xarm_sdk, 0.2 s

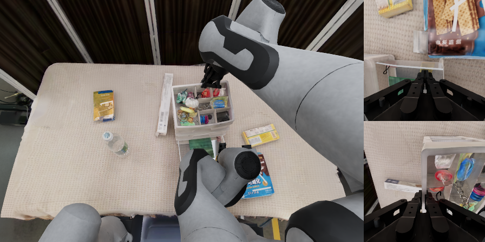R 543 -84 239, -4 34 -94, -99 -17 -2, 5. L 311 -175 43, 24 1 -97, -96 -17 -24, 1. Camera 146 -14 849, 37 1 -93, 5 -100 1
right.set_servo_cartesian([542.8, -83.7, 238.9, -178.9, 20.3, -79.9])
right.set_gripper_position(51)
left.set_servo_cartesian([310.5, -175.2, 42.7, -166.3, -1.8, -80.6])
left.set_gripper_position(13)

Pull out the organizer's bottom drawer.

right.set_servo_cartesian([535.9, -84.0, 228.9, -179.8, 19.9, -80.7])
right.set_gripper_position(0)
left.set_servo_cartesian([311.7, -174.5, 55.9, -168.5, 0.2, -79.7])
left.set_gripper_position(145)
